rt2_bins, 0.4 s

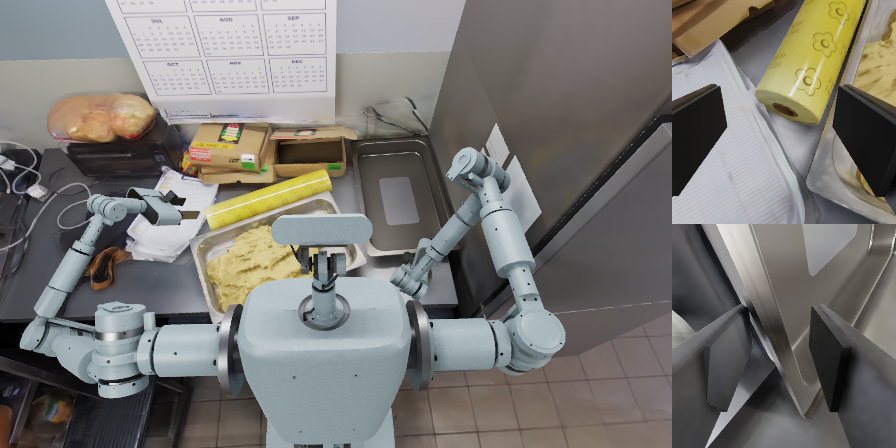R 434 -325 68, 75 -24 -62, 59 -20 78, 38. L 551 457 171, 46 -46 -76, -70 -72 1, 70. Camera -198 -9 1271, 52 -2 -85, -2 -100 1

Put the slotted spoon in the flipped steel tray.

0 117 126 141 130 132 127 146 128 128 128 128 128 128 51
